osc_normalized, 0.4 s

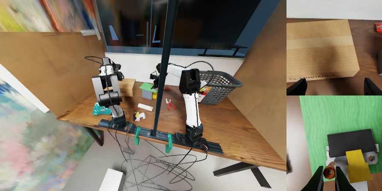R 403 44 171, 19 35 -92, 91 -40 4, 15. L 329 374 278, 81 1 -58, 1 -100 0, 69. Camera -296 9 621, 76 17 -63, 22 -98 0

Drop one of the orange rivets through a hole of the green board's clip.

[0.000, -0.001, 0.003, 0.000, 0.000, 0.000, 0.81, 0.000, 0.000, 0.000, 0.000, 0.000, 0.000, -0.27]
